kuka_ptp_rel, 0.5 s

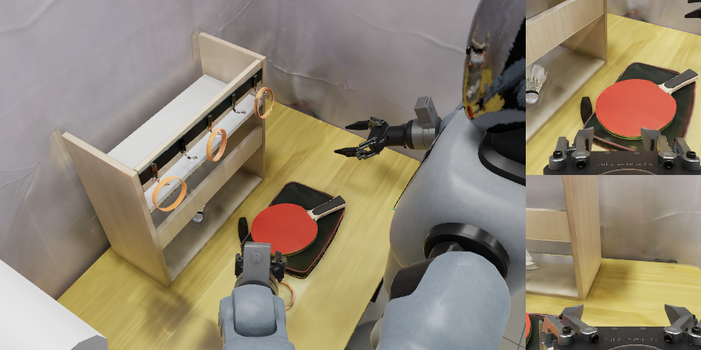R joints -67 -11 -31 140 58 32 45, 345 -281 151, 88 14 -44, 16 -99 0, 91. L joints -63 -1 124 -134 -59 16 11, 331 106 150, 38 -67 -64, -88 -48 0, 54. Camera 41 550 1006, 36 -55 -75, -84 -55 0

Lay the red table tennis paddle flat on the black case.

R: GRIP(90.5)
L: PTP_REL {A1 0.01, A2 1.50, A3 0.16, A4 0.13, A5 0.76, A6 -0.28, A7 0.31}
L: GRIP(55.5)
